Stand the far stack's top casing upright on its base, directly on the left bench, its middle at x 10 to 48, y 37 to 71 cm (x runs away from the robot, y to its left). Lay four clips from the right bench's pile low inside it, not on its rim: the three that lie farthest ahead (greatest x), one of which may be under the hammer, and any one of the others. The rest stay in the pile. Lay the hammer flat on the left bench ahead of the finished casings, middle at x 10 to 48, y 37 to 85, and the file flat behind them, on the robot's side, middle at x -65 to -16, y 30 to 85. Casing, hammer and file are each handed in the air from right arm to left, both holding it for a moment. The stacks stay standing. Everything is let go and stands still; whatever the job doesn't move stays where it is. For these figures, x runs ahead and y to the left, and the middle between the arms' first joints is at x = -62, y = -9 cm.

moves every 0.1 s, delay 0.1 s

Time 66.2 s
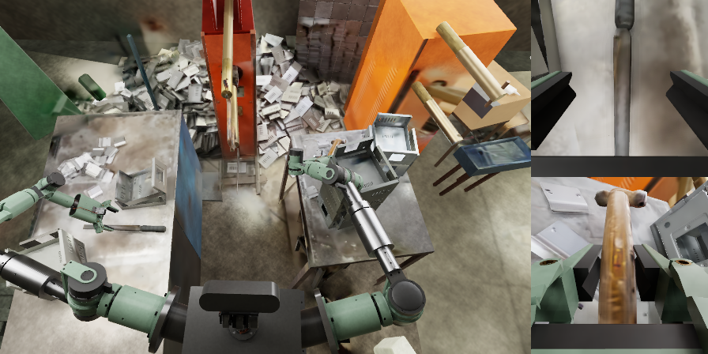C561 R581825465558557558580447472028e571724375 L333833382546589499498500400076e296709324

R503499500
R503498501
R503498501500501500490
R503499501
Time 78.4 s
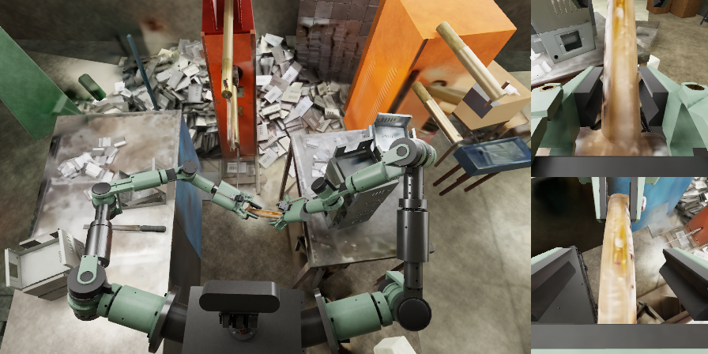C561 R509798377443580520534500594073e599665363 L494807382586541469466500406030e358744373

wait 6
L495498503501501500490e498497500
L483493509505502503490e492485502
L465487518509503507490e482468503
L447478526513505509490e473452501
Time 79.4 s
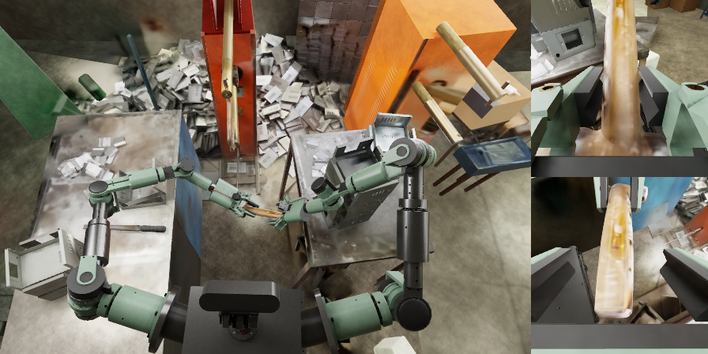C561 R509798377443580520534500594073e598665363 L489805384584545469464503407030e355739374

L431470532516505512490e465440496
L417462535518504514490e458433487
L405454535518503516490e453431476
L396449531517500517490e450434464
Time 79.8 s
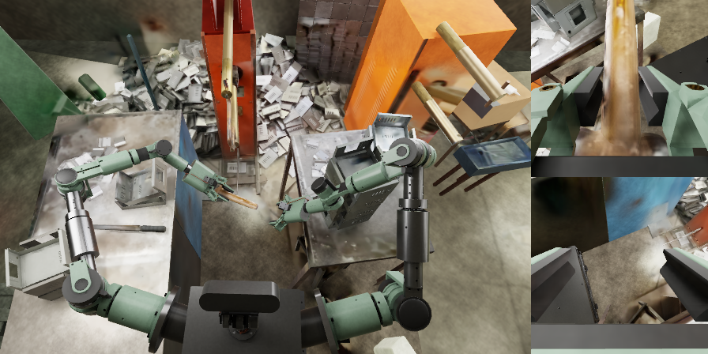C561 R509798377443580520534500594073e598665363 L458792397572566476456517412030e340716370

L392446523517498516490e447442453
L393446513515497514490e447454444
L398451503513495512490e450468439
L407458493511494510490e453483437
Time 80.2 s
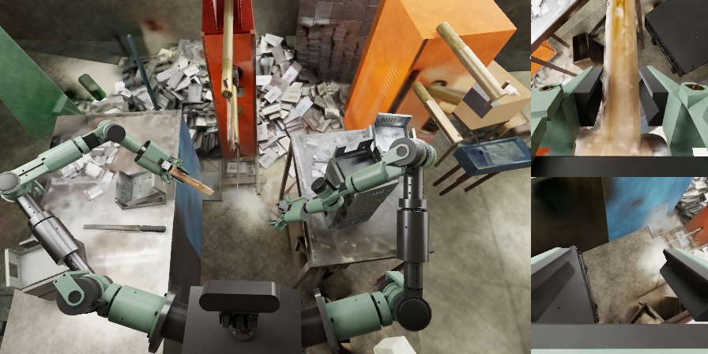C561 R509798377443580520534500594073e598665363 L414771406555583495453526416030e319694352

L419466486509493507490e459497440
L433475483507494505490e466509446
L447483482505495503490e473516456
L461491483504496501490e480518465
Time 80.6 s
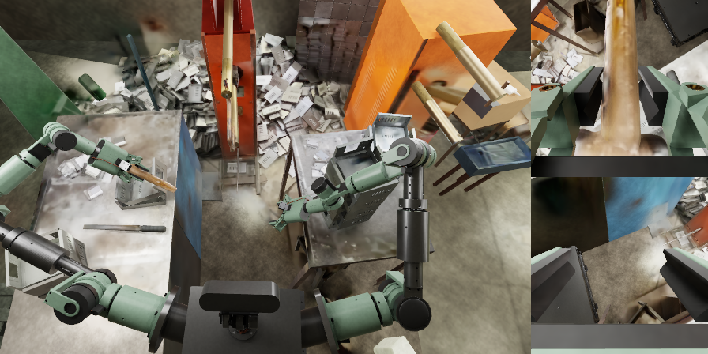C561 R509798377443580520534500594073e598665363 L382759400546588509457531415030e302692329

L474496487503498500490e486516475
L486498493e493509487
L495499497e498503496
hold
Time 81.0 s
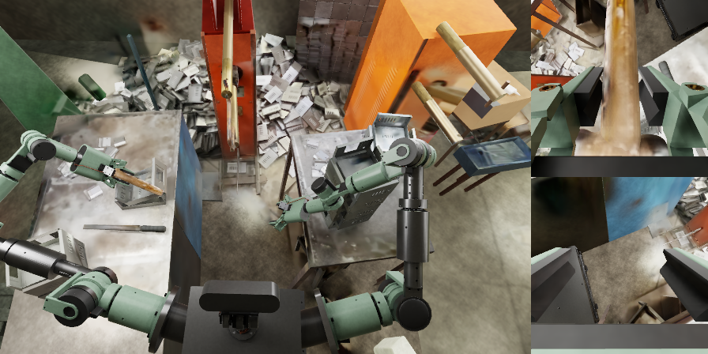C561 R509798377443580520534500594073e598665363 L372757395546588512460533415030e296698320

hold
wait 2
L501501504499497500490e501498502
L502504516497492498490e504495508
L504508532495486494490e507492515
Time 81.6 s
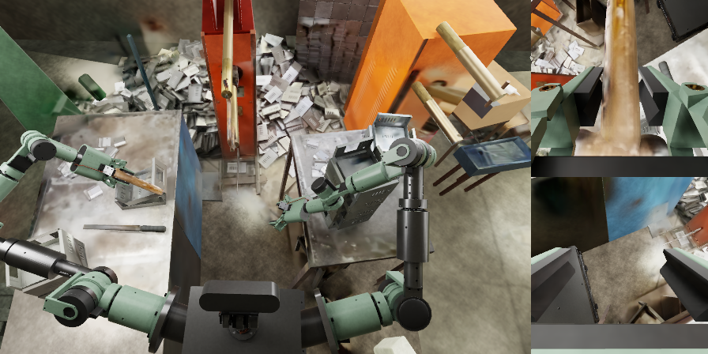C561 R509798377443580520534500594073e598665363 L373757397546588513463533413030e297697321

L504514547492478492490e511491522
L501524560490472491490e515491530
L497535572490467490490e519495536
L489547581490462489490e523502541
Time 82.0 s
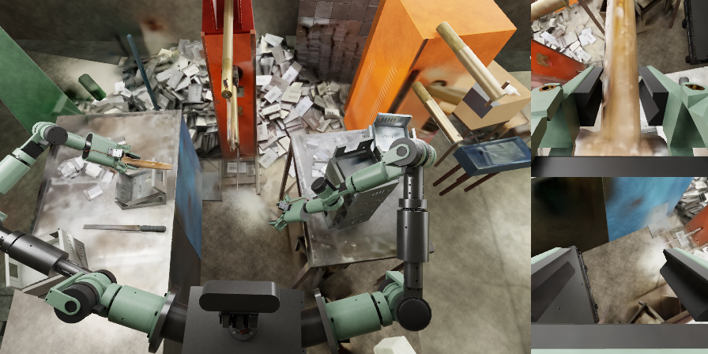C561 R509798377443580520534500594073e598665363 L374764420550584521500524403030e302694331

L480560585491460490490e526511545
L469572584492458491490e529522547
L460582578494457492490e530532545
L452588568496458494490e530542541
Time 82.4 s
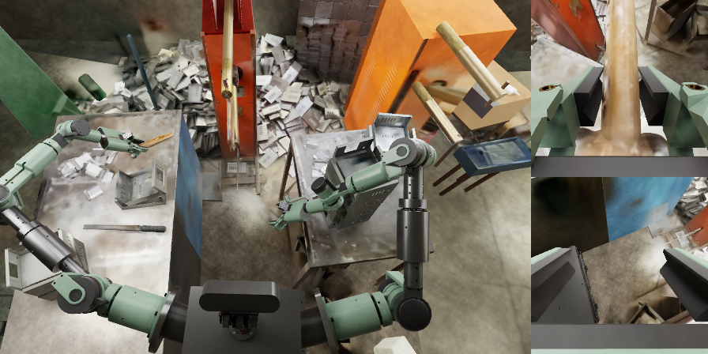C561 R509798377443580520534500594073e598665363 L364789456544580541560508420030e314700349

L446590554498461495490e530549535
L444587539501464496490e528553527
L444580526502468497490e524554518
L450568514503473498490e521551511
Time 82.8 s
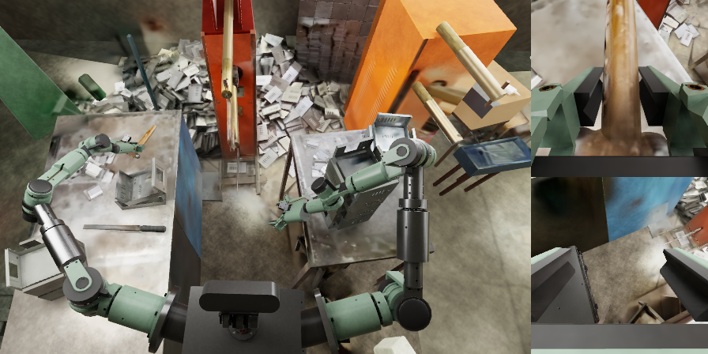C561 R509798377443580520534500594073e598665363 L341825479521578559594501466030e325719361

L458555505503478499490e516543505
L469540500503485500490e512532502
L482523499502492500490e507519500
L493509499501497500490e502507500
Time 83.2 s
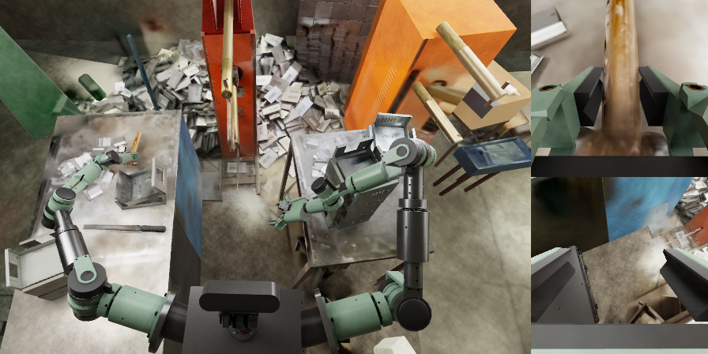C561 R509798377443580520534500594073e598665363 L326846481504575566600500494030e332736364

L499502500
hold
hold
hold
